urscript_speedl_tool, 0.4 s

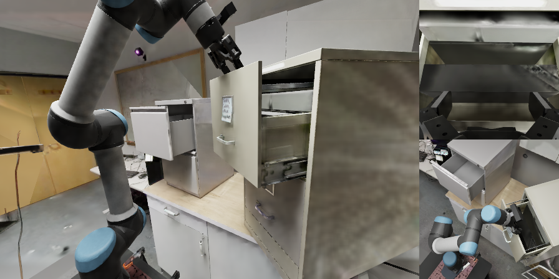R 84 -75 566, 55 82 17, 29 1 -96, 85. Camera 669, -1 23 97, 100 6 0

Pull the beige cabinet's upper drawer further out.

speedl(in_tool([-0.012, 0.001, -0.001, 0.00, 0.00, 0.00]), a=5)
rq_move(1)
